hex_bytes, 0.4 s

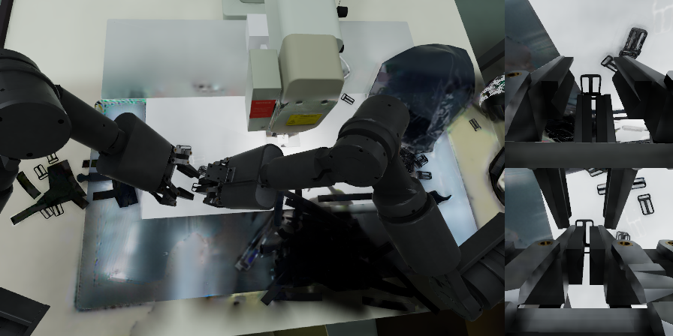R -44 549 124, -53 84 10, 21 1 98, 4. L -78 564 130, 41 91 -9, 21 0 98, 34. Camera 640, 9 95 29, 100 -9 0

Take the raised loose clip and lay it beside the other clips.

800800800800800800FE27F77FA80080F8088129AF
